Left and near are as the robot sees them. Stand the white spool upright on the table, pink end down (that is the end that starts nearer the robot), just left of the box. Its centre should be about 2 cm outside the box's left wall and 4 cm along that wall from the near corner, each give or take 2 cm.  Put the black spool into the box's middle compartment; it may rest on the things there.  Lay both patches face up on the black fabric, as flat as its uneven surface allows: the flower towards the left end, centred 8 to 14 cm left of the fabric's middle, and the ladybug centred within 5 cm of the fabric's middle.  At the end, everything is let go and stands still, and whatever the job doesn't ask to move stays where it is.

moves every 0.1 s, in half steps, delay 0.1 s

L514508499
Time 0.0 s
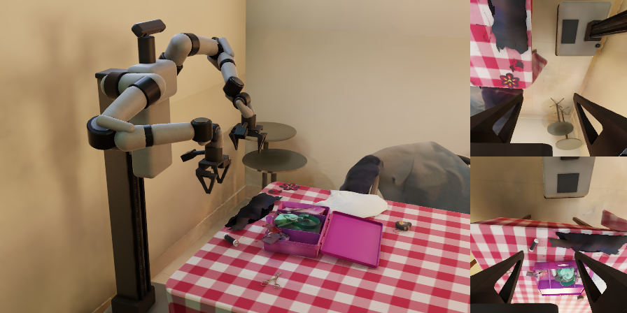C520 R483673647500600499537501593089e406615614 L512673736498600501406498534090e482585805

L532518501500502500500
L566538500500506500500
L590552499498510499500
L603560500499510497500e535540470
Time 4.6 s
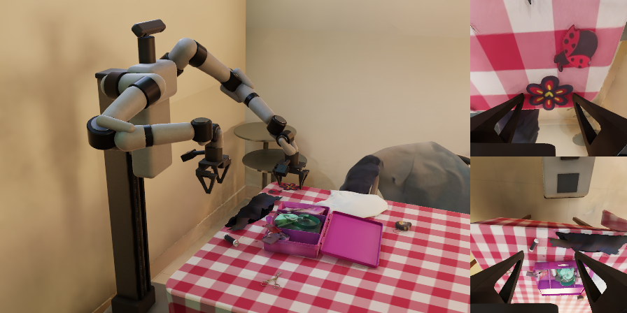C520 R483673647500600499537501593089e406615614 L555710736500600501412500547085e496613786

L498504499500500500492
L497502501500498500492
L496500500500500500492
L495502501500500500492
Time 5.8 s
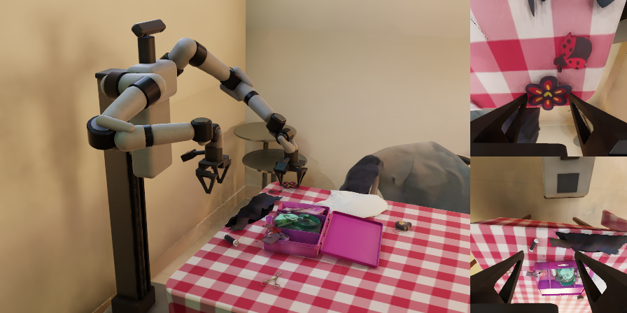C520 R483673647500600499537501593089e406615614 L554706735501600499412501547074e495611787

L475458475
L451478446
L435490425
L429496410
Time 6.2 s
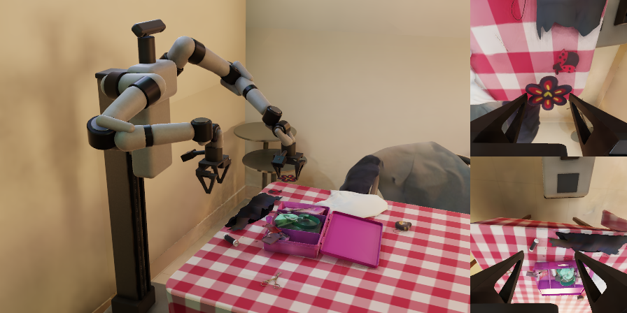C520 R483673647500600499537501593089e406615614 L550699729502600500411502546074e496607788

L428496407
L432494407
L432494407
L439500420
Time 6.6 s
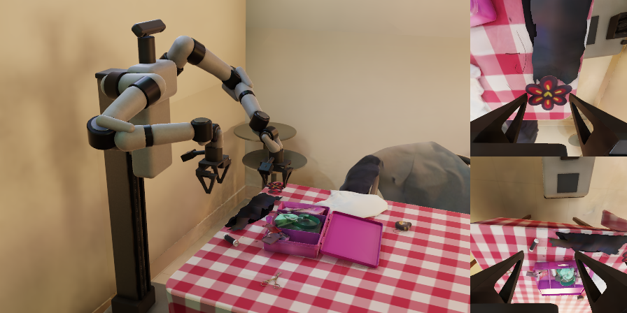C520 R483673647500600499537501593089e406615614 L536699710501600499411501546074e498611780

L447504433
L469514462
L483524485
L492526502
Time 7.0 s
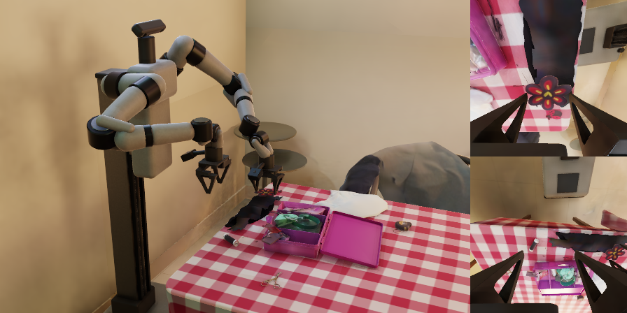C520 R483673647500600499537501593089e406615614 L528700696501600498412502548074e499615772

L496520510
L499508506
L500504504
L498502503
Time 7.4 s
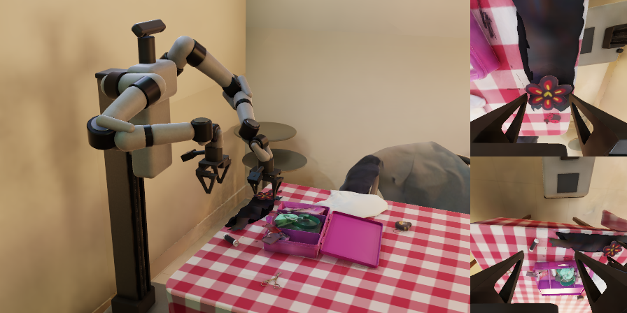C520 R483673647500600499537501593089e406615614 L527703698500600499412501547074e499617771

L498502503
L498502503
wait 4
R500500500500500500460 L500500500500498500514
R500500500500500500460 L500500500500498500510
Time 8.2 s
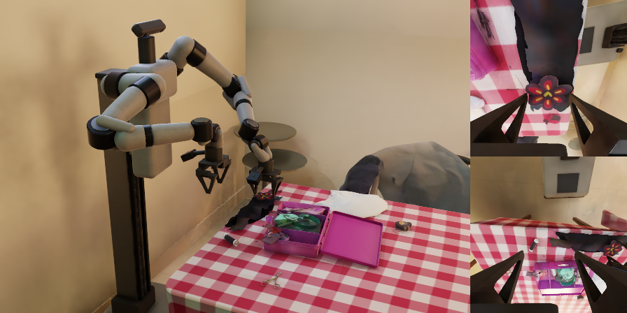C520 R483673647500600499537501593082e406615614 L527703698500600499412500547076e499617771

R500500500500500500460 L502500501500498500505
R500500500500500500474
R500500500500500500490
hold
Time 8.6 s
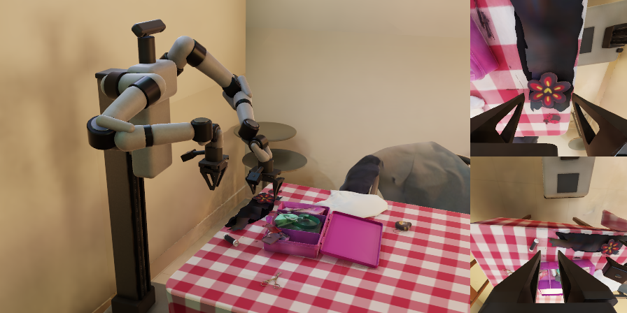C520 R483673647500600499537501593028e406615614 L527703698500600499412500547084e499617771

hold
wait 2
L500490500
L500482500
Re504470493 L501464503
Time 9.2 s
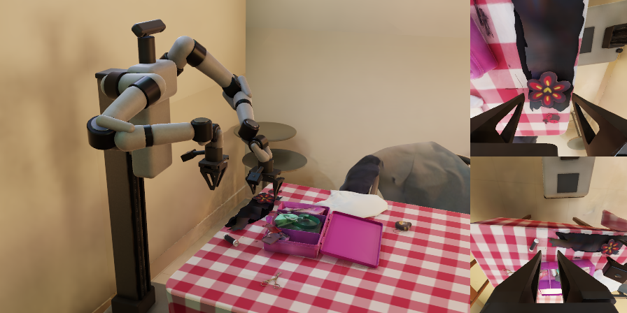C520 R483673647500600499537501593028e406614614 L527703698500600500411500546084e499616772

Re506462494 L502446504500502500500
R520498486495500497500 L515460540502512501500
R536504482493498496500 L528484573502518501500
R566520484493492493500 L542508612503522502500
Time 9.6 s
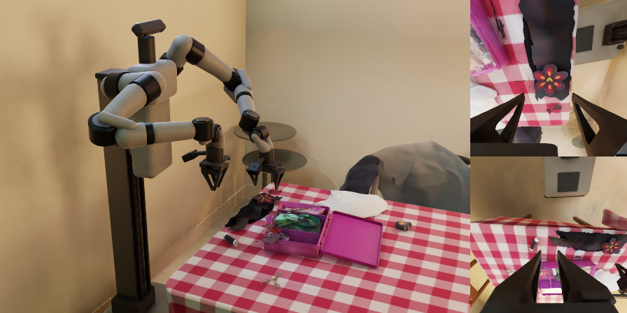C520 R485673646500600498537502593028e409613614 L529695701501600498415502552084e499611776

R597524479491488488500e576534518 L546520629503524502500
R616524479489488487500e590524522 L543526606503520499500
R622514476487486483500 L537534577502514497500
R624516482488486485500 L513536532500508500500
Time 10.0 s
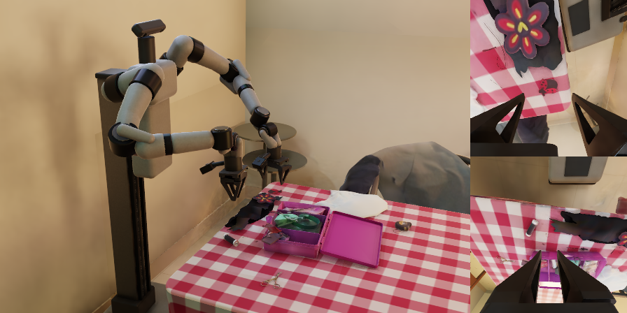C520 R504679639507599490532508594028e422622618 L537700724500600501423499564084e495605789

R616526491490486489500e598516543 L501532505
R616524494490486489500e597506548 L501514491
R617516496489486487500 L503500488
R608520500491488488500 L507496497
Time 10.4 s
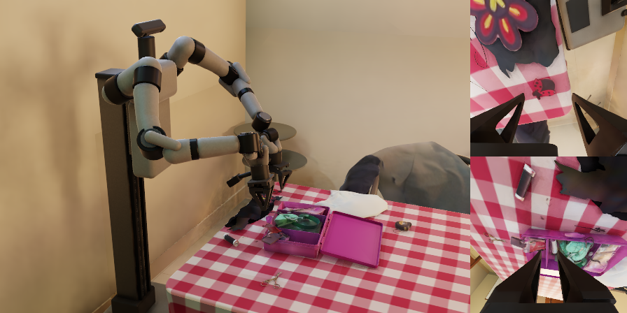C520 R527685633516597481527515595028e441627628 L537705726499600501425499566084e494607789

R596526505494486491500e585492561 L507496497
R563532512498488496500e556472534 L504498498
R537524504495492497500
R516518496495494497500
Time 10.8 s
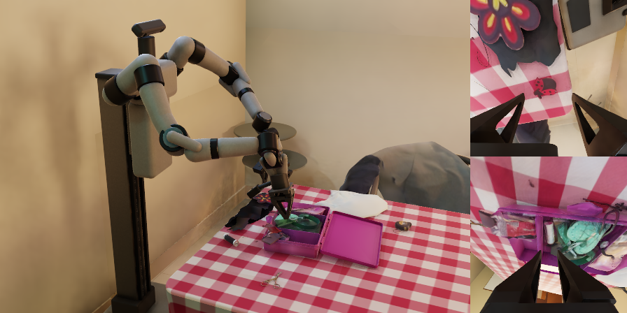C520 R542692631521595478524516596028e454629638 L538705726499600501425499566084e494607789

R504518498
R502508501
Re503482495
Re504482493
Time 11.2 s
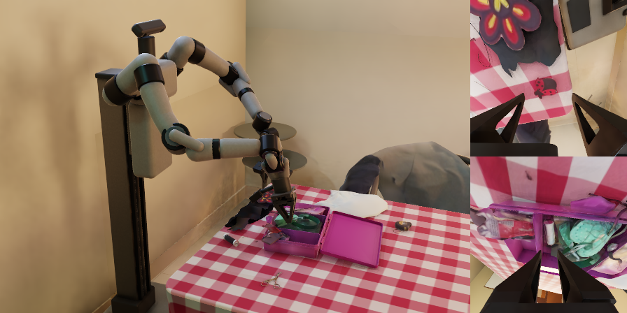C520 R544695631522595478524517596028e456628639 L538705726499600500425499566084e494607789

R501496498
R500494496
R501496498
hold
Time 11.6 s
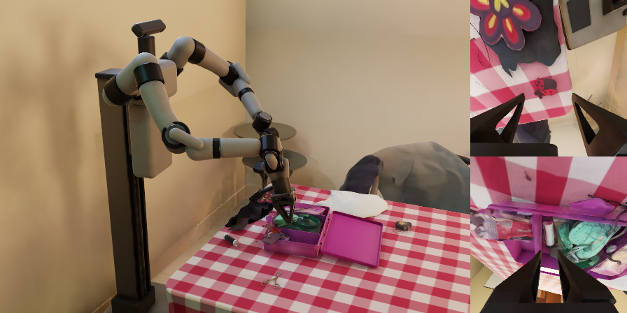C520 R543695631522595478523517596028e456627638 L538705726499600500425499566084e495607789

R503496502
hold
hold
hold
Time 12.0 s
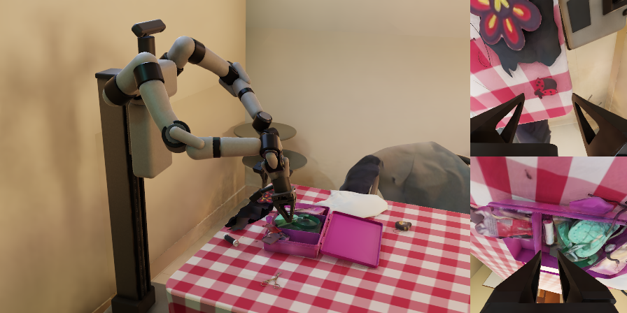C520 R544695631523595477522518596028e456626638 L538705726499600500425499566084e495607789

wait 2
L501506498500500500495
L502512497500500500495
L501520494500502500492
L499528495500502500492
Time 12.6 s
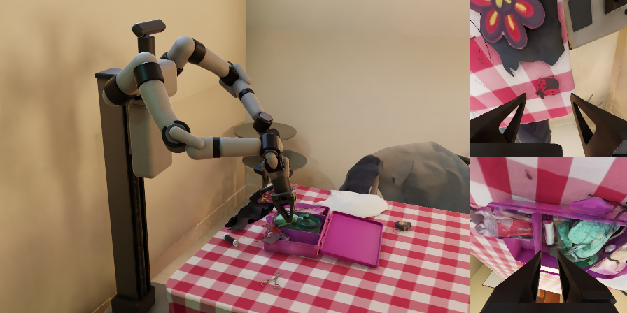C520 R544695631523595477522518596028e456626638 L539706725500600500425500566077e495608788

L498526496500500500494
L497520498
L497514498
L497510501
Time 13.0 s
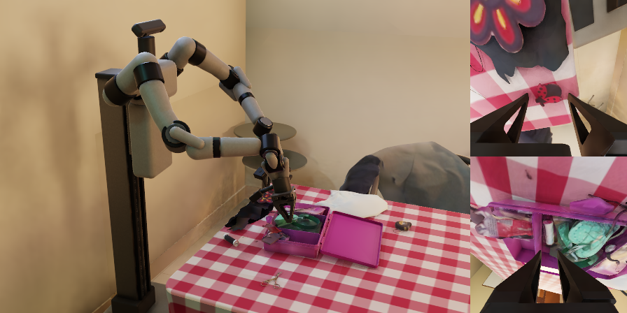C520 R544695631523595477522518596028e456626638 L539710725501600500426500567070e495611787

L497506501
L497506501
L497506501
L497506501
L497506501
L497506501
L497506501
L497506501
R504506498 L497506501502500501495
R507510497 L497506501501500503495
R508520498 L498506499500500500492
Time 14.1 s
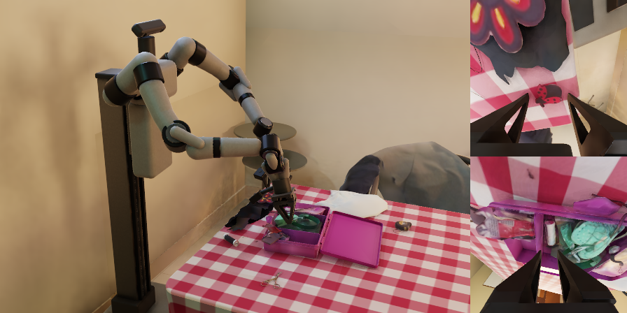C520 R544696630522595477522518596028e456625638 L539710725500600501426500567067e495611787

R514526504 L496504502499500502492
R508534502e523480516 L495504501499500502492
R503536502e520478513 L496504502500500500492
R503528499 L497504501500500500492
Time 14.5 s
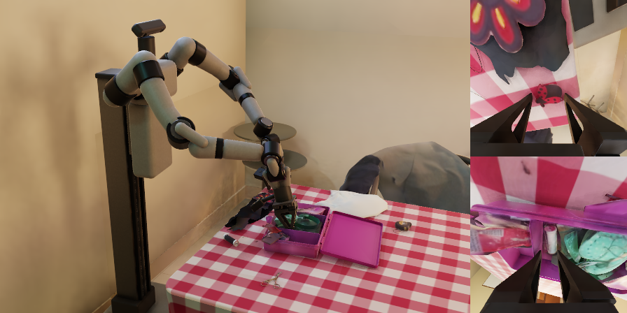C520 R545703629522595477522519596028e459623641 L539710725500600500426500567055e495611787

R505520499 L496504500500500500492
R503520502 L496504502500500500492
R499520502e520480517 L496502500500500500492
R498516503e521474515 L496502500500500500492
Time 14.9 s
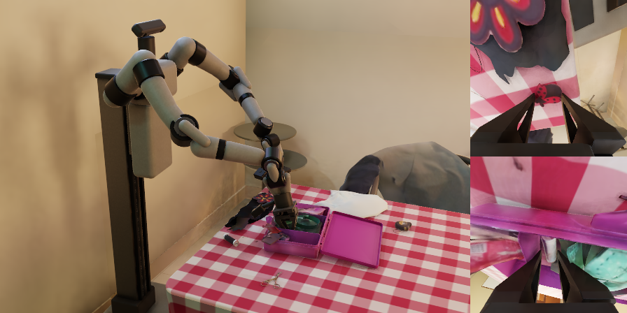C520 R545707628523594477522518596027e461622643 L539710725500600500426500567047e495611787

R498506499 L496502502502500501495
L496504502502500501495
L495502501502500501506
L496502500
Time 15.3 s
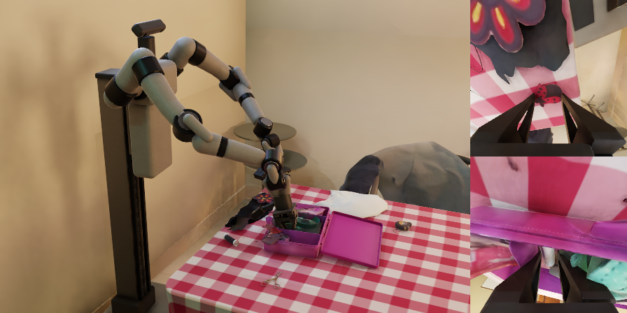C520 R545708628523595477522518596027e463619644 L539710725501600500426500567047e495611787

L498502503
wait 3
R500502500501500503495 L500492500
R500502500501500503495 L500482500
R499500502500500500492 L497462501
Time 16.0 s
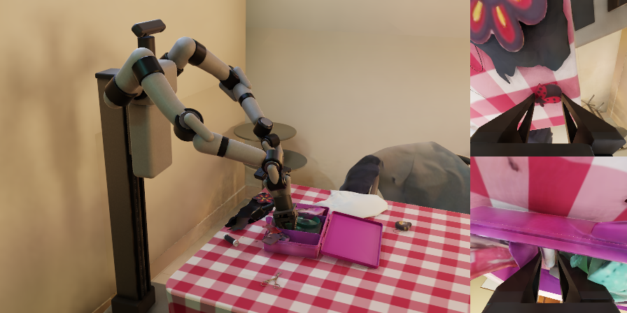C520 R545709628522595477522518596024e464618645 L539710724501600501426500567047e495610787

R501498503500500500492 L497444498
R499500497500500500492e509482508 L488450481499504502500
R500500500500500500495e513478510 L479462461499506502500
R501498503500500500495 L459480428501510503500
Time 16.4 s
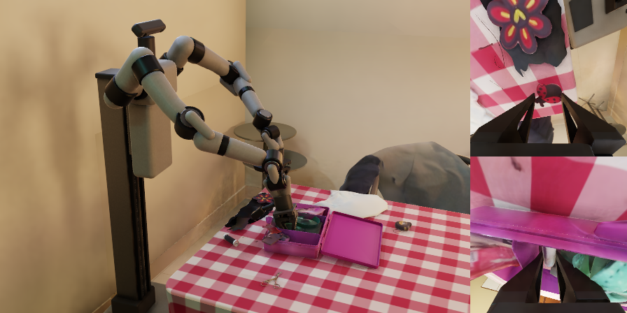C520 R545709628522595477522519596020e465617645 L539701722502600500426501568047e496606787

R502498504501500498506 L446492401501514503500
L441496386499518502500
Re510486511 L444496388499518502500
R499500495e510486511 L449496392500516500500
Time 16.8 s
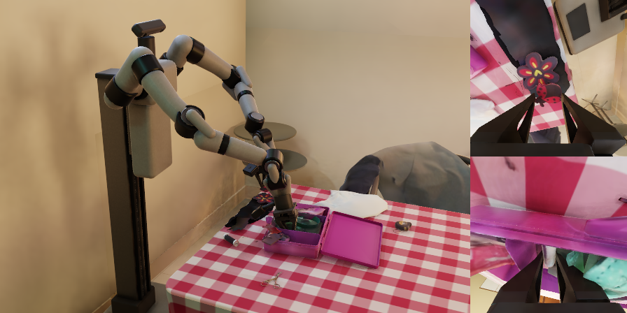C520 R545708629523595478521518596020e465616646 L528699703500600500433500574047e498610778

R499500495 L449496392500516500500
L453502408502514501500
L458506418500512500500
L474516451500508500500
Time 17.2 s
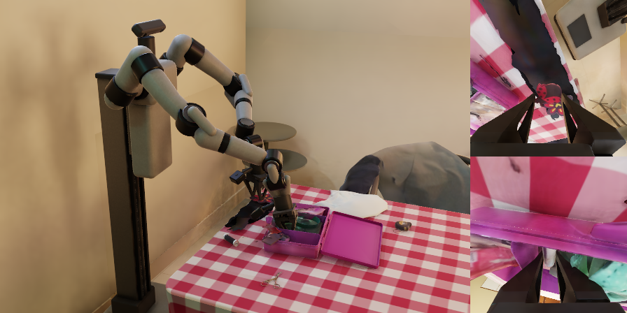C520 R545709628522595477522518596020e466615646 L519699682501600499441501581047e501615765

L484526481
L493528500
Re510492511 L499522506
Re508492510 L497510501
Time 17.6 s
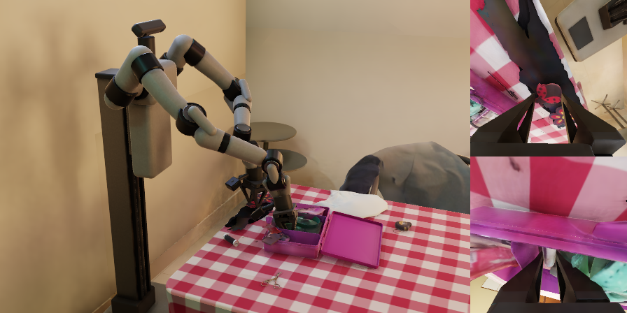C520 R545709628523595477522518596020e466614647 L517702677500600500442500582047e500618759

L499504502
R502496501
R502498501
hold
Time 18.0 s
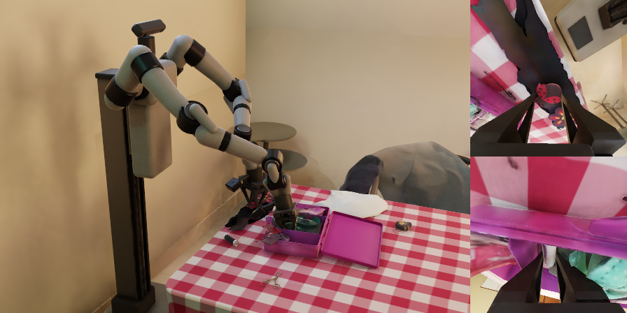C520 R545708628523595477522518596020e467613647 L517703678500600500442500581047e500618759

hold
hold
R502500504
hold
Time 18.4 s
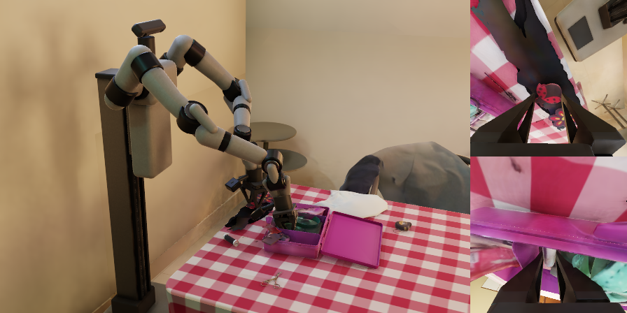C520 R545709628522595477522518596020e467613647 L516703678500600500443500582047e500618759

hold
hold
hold
hold
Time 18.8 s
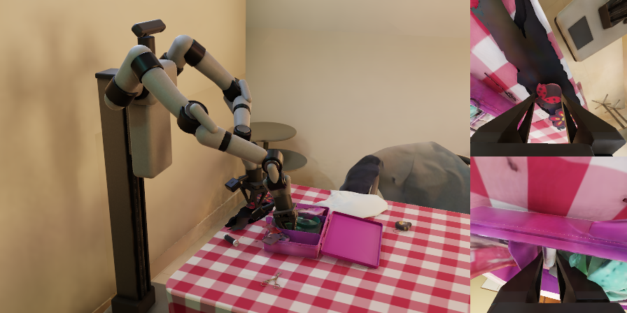C520 R545709628523595477522518596020e467613648 L516703678500600500443501582047e500618759

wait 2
L500500500500500500514
L500500500500500500510
L500500500500500500505
hold
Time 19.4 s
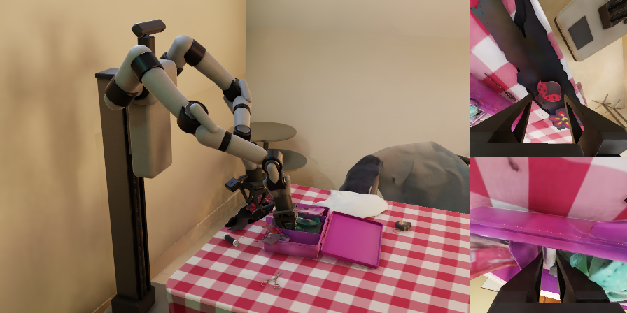C520 R545709628523595477522518596020e467613648 L516703678500600500443501582057e500618759

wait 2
L500492500
L500486500
R500492500 L502468501
R501486503 L499450502
R500468504 L509442520500490512500
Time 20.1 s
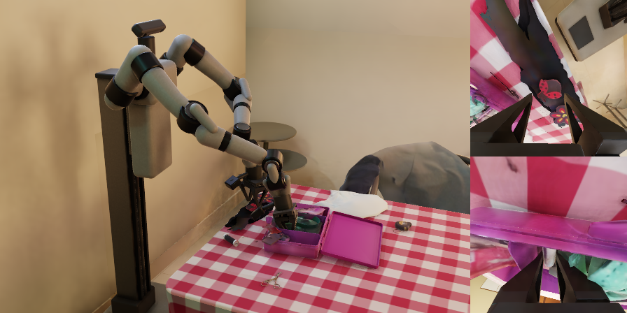C520 R545708629523595478522517596020e467612647 L516699677501600499444502583057e501616760

R503448502 L518442539497480520500
R502426504 L537444562497468528500
R499418509496498495500 L539448578495464535500
R487432532497492477500 L538452565493462538500
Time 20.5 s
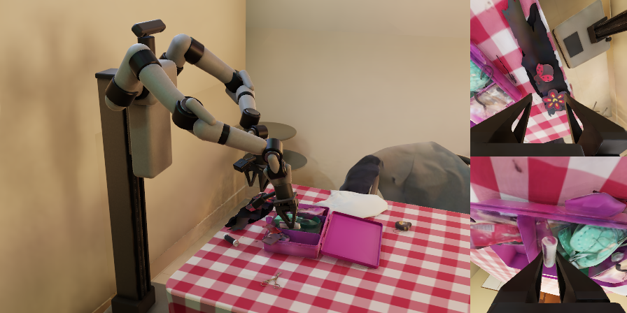C520 R546698632524595478521517596020e463608641 L520688684486599494432495573057e501611768

R483466520496496479500 L517478538499478525500
R466478526498494476500 L515480525496478526500
R463476553497490458500 L515474507491468537500
R453474581499484452500 L534466495489460540500
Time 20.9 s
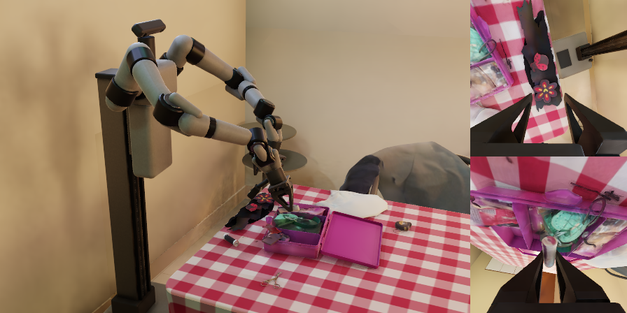C520 R545688641546587479518513597020e450602629 L525681691468593485421482559057e501610775

R450478577500486451500 L534474483493458542500
R453478570498486450500 L519478465492462544500e512508458
R455482562498488457500 L515476456487464544500e512504453
R462486561501490463500 L527468460489462540500
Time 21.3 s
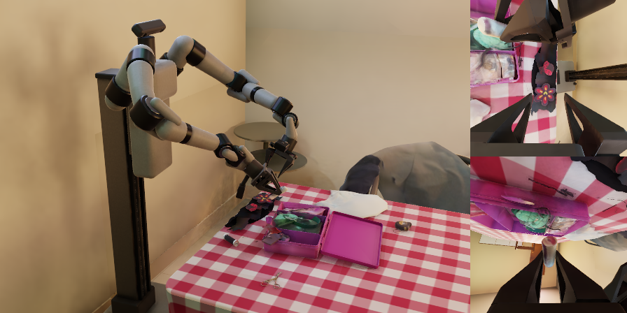C520 R537681660577563487510509599020e437603622 L532677688450580467415461536057e502613770

R476488539501494475500 L534462460488462539500
R481498524501496487500 L526466457487464541500
R491498506499500495500 L517472457487466541500
R492504502 L512480461490468539500e505496454
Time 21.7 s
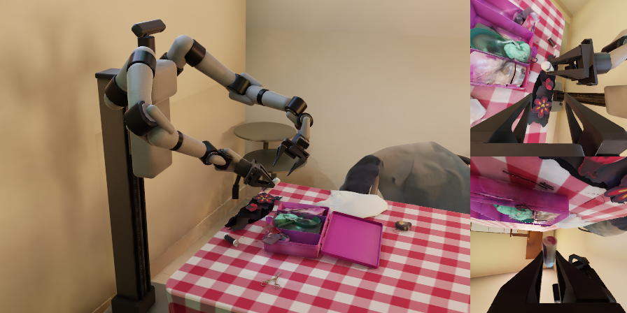C520 R533679667587548492505507600020e433606621 L540671681443563447420442516057e503614762

R495504501 L497492463493480526500e502496466
R495504501 L491500464495490511500
R495504501 L485502470495496504500
R495504501 L483504478
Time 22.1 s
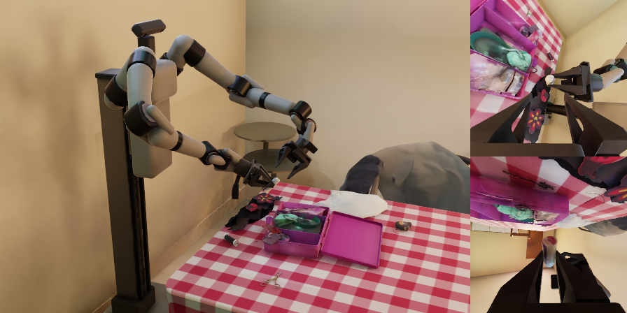C520 R533679667587548492506507600020e433607621 L540671675442552437428431508057e504615756

R496504500e506490501 L492502490
R496504500e506490501 L499496497e502492497
R504496498 L501494498
R510488495 L503496499
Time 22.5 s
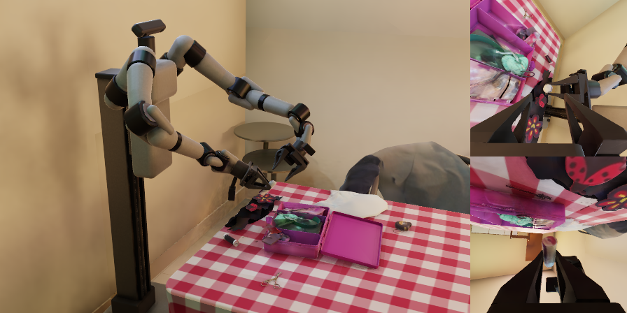C520 R531681668586550492505507600020e433606621 L538672672442551436429430509057e503616755

R505494499
hold
hold
hold
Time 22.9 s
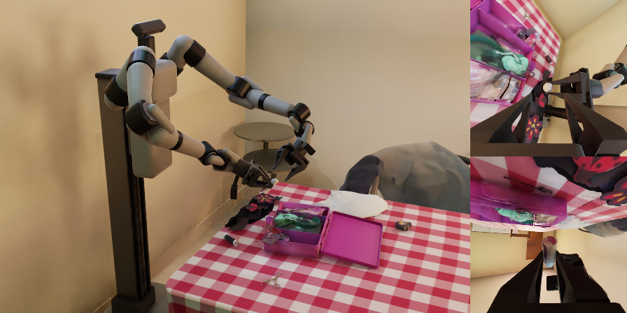C520 R532679668587549492506507600020e433606621 L538671672442551436429430509057e504615755

hold
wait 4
L497500498500502500495
L493502496500502500495
L489508491500500500492
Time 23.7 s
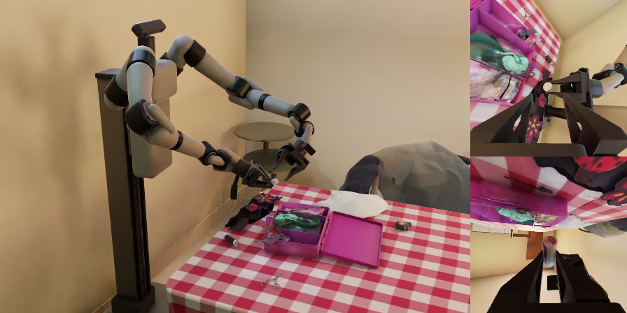C520 R532680668587549492506507600020e434606622 L538671672442551436429430509053e504615755

L482516487500500500492
L479522485502500501494
L475524483
L475520483
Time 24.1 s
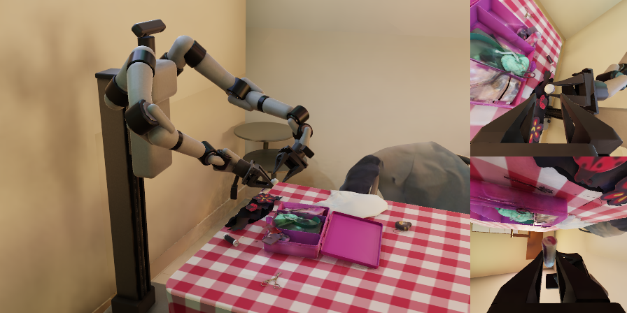C520 R532680668587549492506507600020e434606622 L537674671443551436429430508043e503617755

L477516484
L485512491
L488510493
L491506495
